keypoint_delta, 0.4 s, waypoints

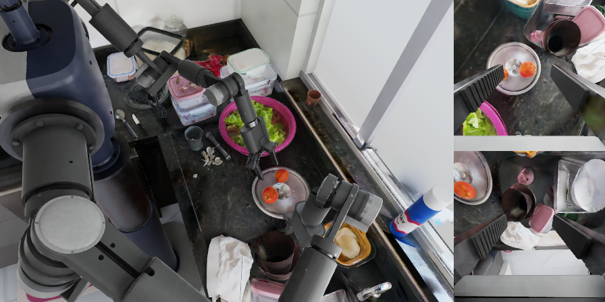R 186 850 278, 0 100 0, 32 0 -95, 73. L 142 902 551, 34 87 -36, -65 -6 -75, 73. Camera 1068, 0 82 58, 100 0 0

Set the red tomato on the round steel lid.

done
